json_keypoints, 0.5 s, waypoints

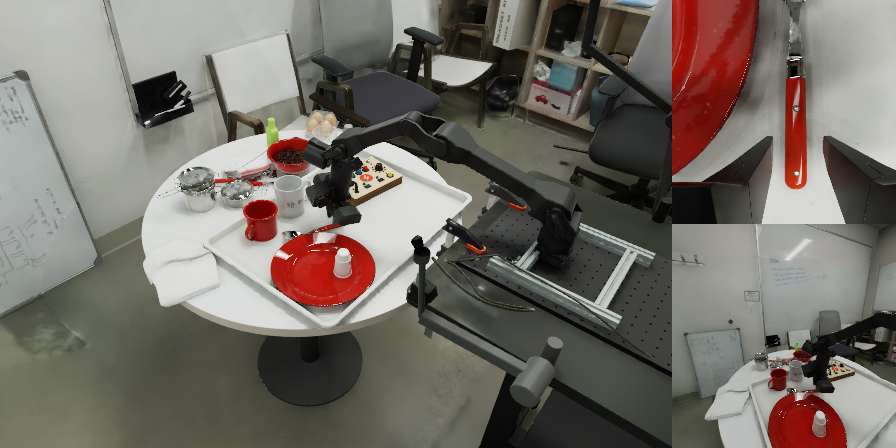R 538 96 42, 14 5 -99, 89 -44 10, 31. Camera -165 932 915, 49 -60 -63, -77 -64 1
{"arm": {"points": [520.6, 89.4, 160.5, 515.0, 107.1, 39.2, 560.4, 84.4, 44.5]}}

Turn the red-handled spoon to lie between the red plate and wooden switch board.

{"arm": {"points": [523.3, 90.3, 145.3, 517.7, 108.1, 24.0, 563.1, 85.4, 29.4]}}
